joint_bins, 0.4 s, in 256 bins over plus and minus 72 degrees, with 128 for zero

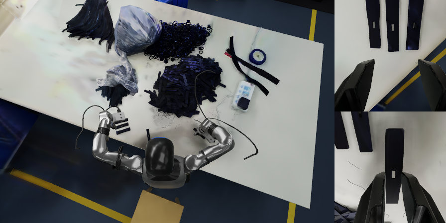R joints -105 -83 116 -18 -94 -55 -12, 202 -225 52, -1 2 -100, -71 71 3, 16. L joints -92 91 -91 11 -17 22 -73, 263 313 96, 0 -1 -100, -96 -28 1, 50. Camera -14 -26 1133, 32 0 -95, -2 -100 -1

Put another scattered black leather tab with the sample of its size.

126 133 167 161 114 173 107 4 128 128 128 128 128 128 128 156
